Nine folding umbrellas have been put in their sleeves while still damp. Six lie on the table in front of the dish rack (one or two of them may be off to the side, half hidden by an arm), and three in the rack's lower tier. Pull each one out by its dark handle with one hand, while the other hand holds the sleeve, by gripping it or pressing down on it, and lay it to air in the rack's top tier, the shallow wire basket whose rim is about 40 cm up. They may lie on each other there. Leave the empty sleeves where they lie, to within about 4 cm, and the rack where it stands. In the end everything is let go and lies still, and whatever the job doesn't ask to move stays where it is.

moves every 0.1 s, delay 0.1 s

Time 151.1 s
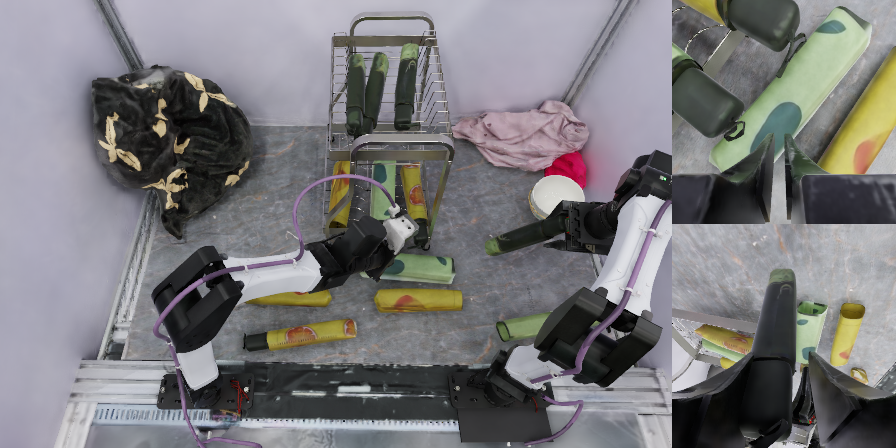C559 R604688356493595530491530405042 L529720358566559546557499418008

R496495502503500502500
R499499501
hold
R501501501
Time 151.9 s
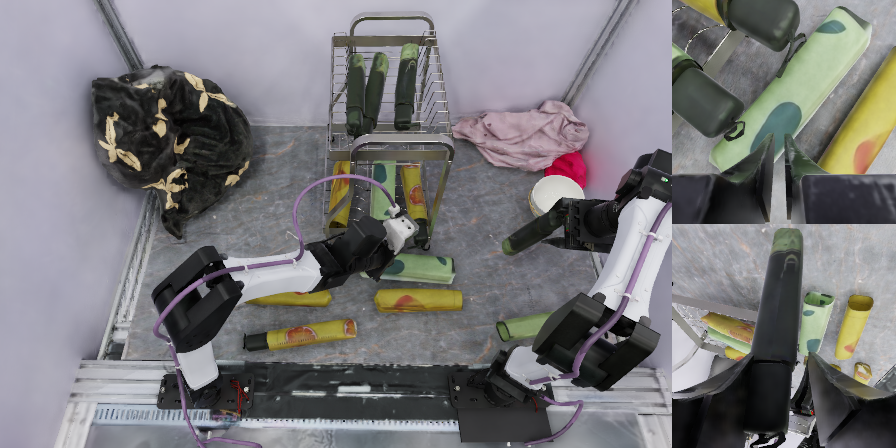C559 R602685356491594534491533406042 L529720358566559546557499418008

R501501501
R502501501
R502501500
R502501500
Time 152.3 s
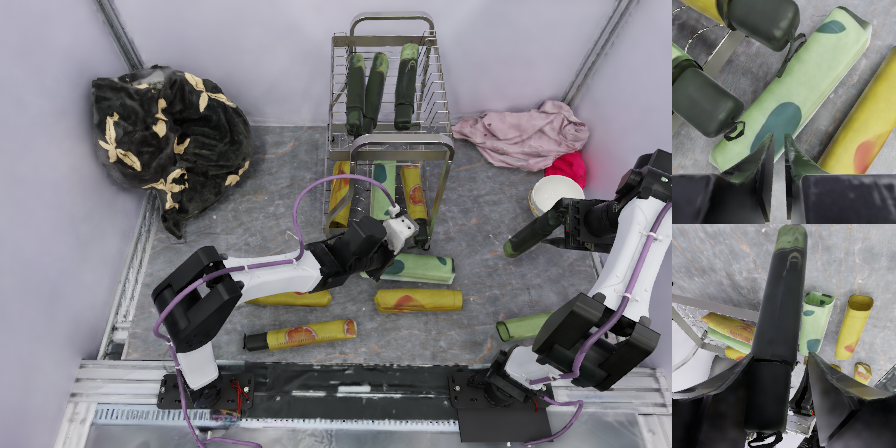C559 R602685356491594534491533406042 L529720358566559546557499418008

hold
R501501501
hold
hold
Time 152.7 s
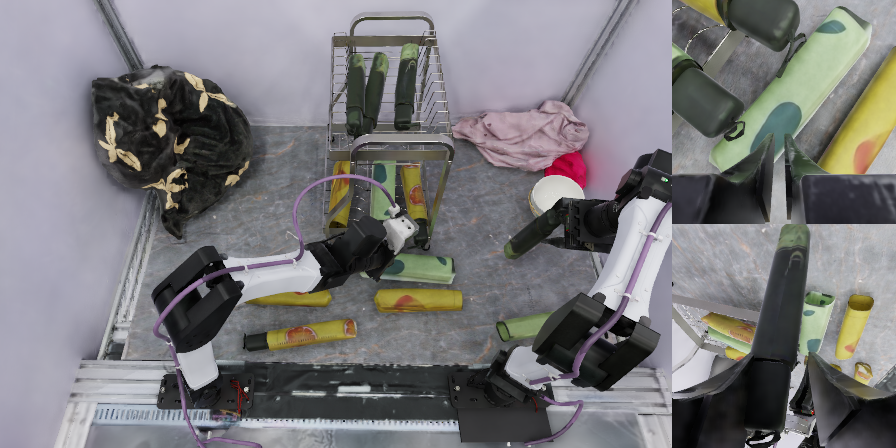C559 R602685356491594534490533406042 L529720358566559546557499418008

R498494502501502498490
R495487504503503497490
R489473508506506494460
R483460511510507492462
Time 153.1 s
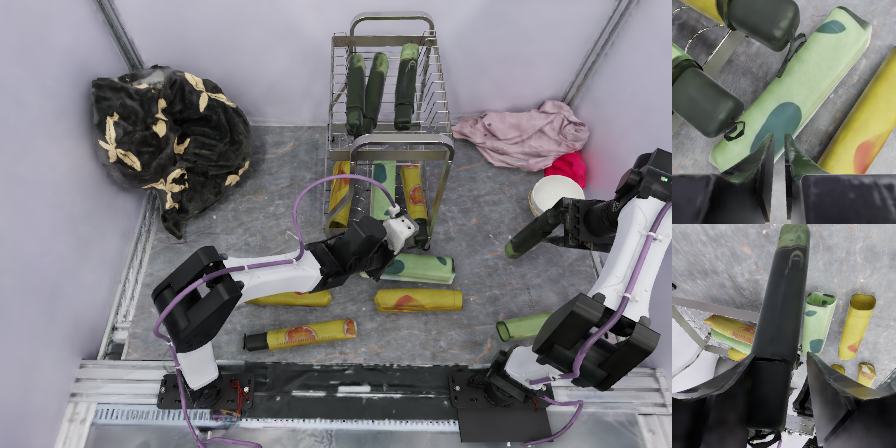C559 R602685357492594534488533406038 L529720358566559546557499418008

R477444514514510490463
R474435514517514490464
R474433515517517490464
R476434515517518490490
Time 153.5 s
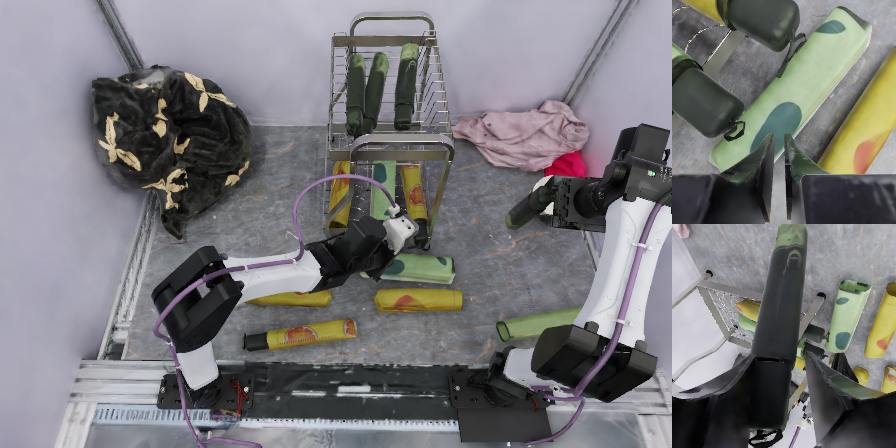C559 R593669362503588548488548413037 L529720358566559546557499418008

R480436517517520490490
R484437520518521489490
R488440525520521489490
R491442530521521488490
